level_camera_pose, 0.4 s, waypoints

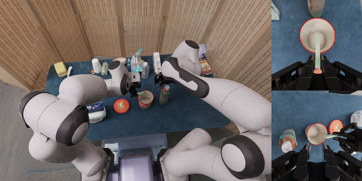R 132 821 509, -34 94 -4, -94 -34 -3, 26. L -9 949 511, 33 94 0, 5 -2 -100, 10. Camera 1117, -1 87 49, 100 1 0
R533705377466594496406466497026 L498737378533594500505498400010

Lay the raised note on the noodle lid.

R556700377465594497407465492026 L510743379531595503508500400000
